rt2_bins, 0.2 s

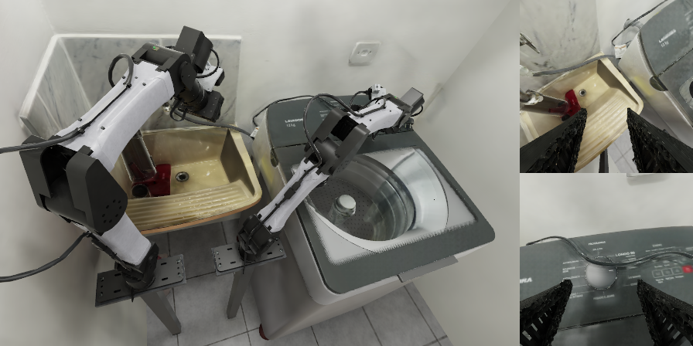R 320 -601 412, 86 -8 -50, -13 -99 -6, 89. L 302 -77 474, 48 -38 -79, -59 -80 2, 56. Camera -255 15 904, 58 -30 -76, -29 -94 15

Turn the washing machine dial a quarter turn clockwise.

0 133 129 123 128 128 128 12 131 147 123 129 129 139 102
